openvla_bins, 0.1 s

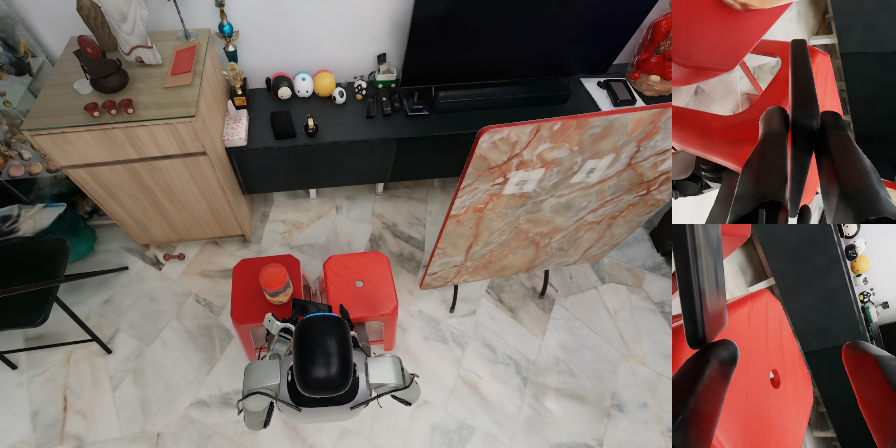R 10 310 1190, -28 -61 74, 32 -78 -53, 55. L -136 306 1200, 17 -38 91, 32 -85 -42, 12. Camera 1289, 0 -54 -84

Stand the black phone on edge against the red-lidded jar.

130 128 128 127 129 127 195 125 131 127 124 127 124 0
